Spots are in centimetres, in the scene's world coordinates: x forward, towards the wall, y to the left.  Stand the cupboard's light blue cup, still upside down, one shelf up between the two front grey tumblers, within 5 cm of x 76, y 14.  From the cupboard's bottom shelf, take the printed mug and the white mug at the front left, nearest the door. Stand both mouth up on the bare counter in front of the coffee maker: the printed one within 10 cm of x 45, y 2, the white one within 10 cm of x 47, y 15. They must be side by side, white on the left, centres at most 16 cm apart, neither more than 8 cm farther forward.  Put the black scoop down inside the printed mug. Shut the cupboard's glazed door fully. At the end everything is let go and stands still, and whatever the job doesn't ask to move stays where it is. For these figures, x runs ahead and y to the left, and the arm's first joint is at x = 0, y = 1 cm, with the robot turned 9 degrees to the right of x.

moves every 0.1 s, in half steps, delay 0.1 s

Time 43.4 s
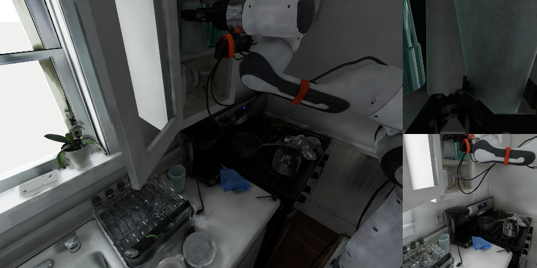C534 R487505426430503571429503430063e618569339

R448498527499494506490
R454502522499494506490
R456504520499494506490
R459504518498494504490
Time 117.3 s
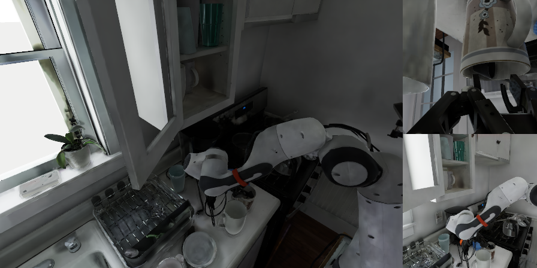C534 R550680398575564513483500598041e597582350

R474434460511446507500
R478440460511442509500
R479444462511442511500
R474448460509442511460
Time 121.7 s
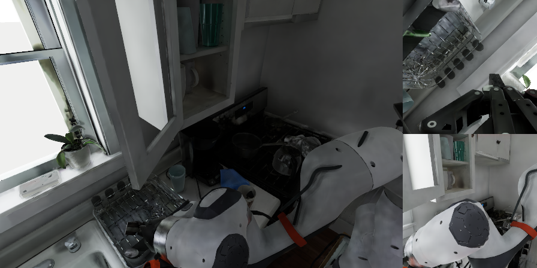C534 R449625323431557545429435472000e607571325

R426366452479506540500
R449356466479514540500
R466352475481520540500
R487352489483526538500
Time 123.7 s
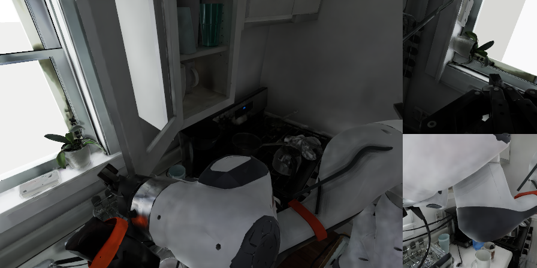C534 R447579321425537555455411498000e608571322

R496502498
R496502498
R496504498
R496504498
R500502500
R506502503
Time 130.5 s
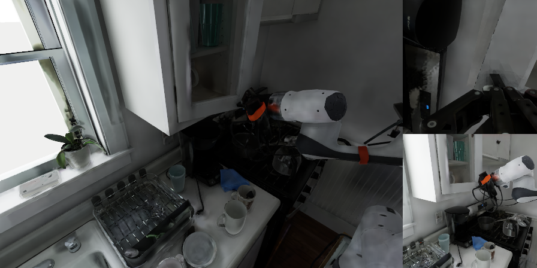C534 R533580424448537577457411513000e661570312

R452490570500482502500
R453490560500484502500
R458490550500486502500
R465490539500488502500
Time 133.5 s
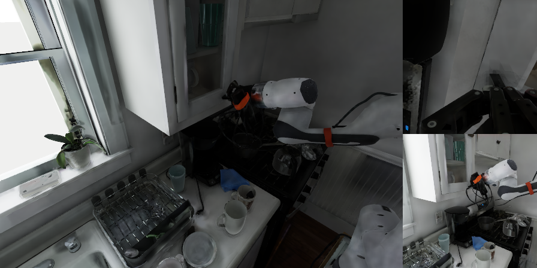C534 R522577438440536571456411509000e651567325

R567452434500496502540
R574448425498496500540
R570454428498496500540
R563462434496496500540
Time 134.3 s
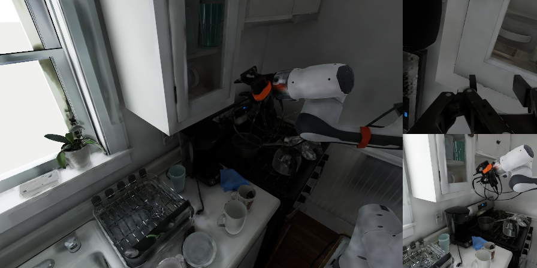C534 R533565427440535572457410508058e665570319

R513510487498496500529
R513506487498496500520
R513504489498496500511
R511500491
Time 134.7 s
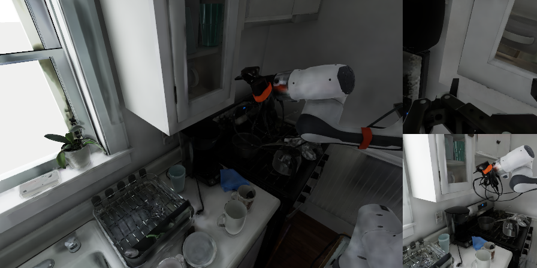C534 R533566426440536571456411508087e666571318

R507500493
hold
hold
R496500504
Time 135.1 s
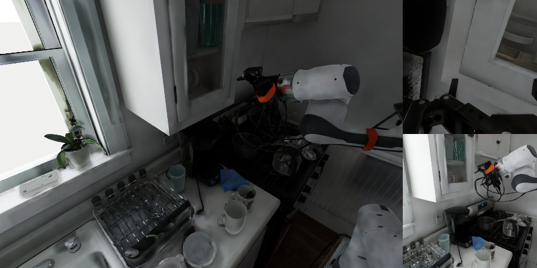C534 R535566425439536570456410508087e667571318

R496500504
R496498504
R496498504
R496498504
R496498504
R496498504
R496498504
R496498502
R496496502
R496496502
R496496502
R498496502
hold
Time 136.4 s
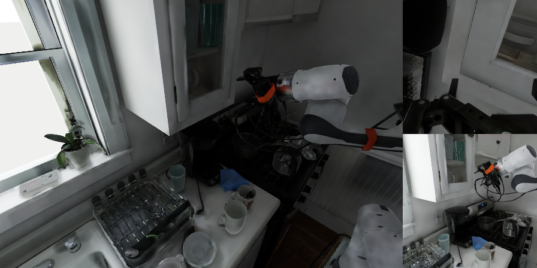C534 R534566425439537570456411508087e667571318

hold
hold
hold
hold
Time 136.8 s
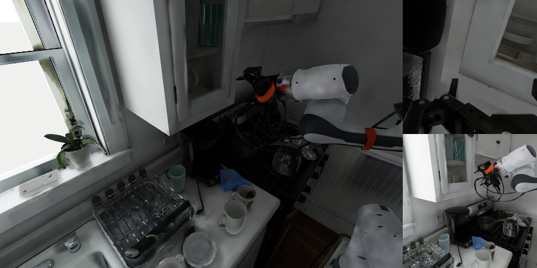C534 R534566425439536570456410508087e667571318

done
